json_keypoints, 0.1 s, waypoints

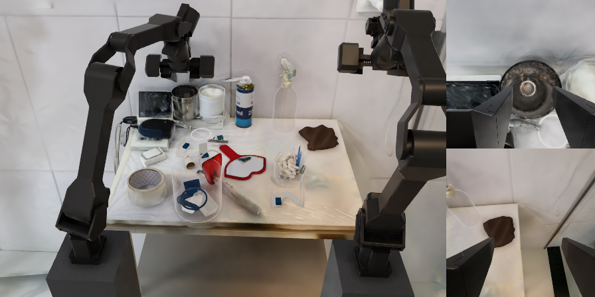R 321 -319 291, 72 -4 -70, -6 -100 0, 61. L 517 156 156, 55 1 -83, 1 -100 -1, 36. Camera -610 -26 741, 80 5 -59, 6 -100 0
{"right": {"points": [235.4, -313.5, 375.0, 323.9, -278.3, 291.5, 318.7, -359.4, 291.3]}, "left": {"points": [451.0, 154.0, 256.5, 517.6, 127.5, 156.2, 516.8, 183.5, 156.5]}}

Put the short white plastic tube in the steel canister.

{"right": {"points": [234.7, -314.0, 375.0, 323.2, -278.8, 291.5, 317.9, -359.6, 291.1]}, "left": {"points": [446.7, 154.3, 267.5, 515.4, 127.5, 168.8, 514.5, 183.4, 168.9]}}
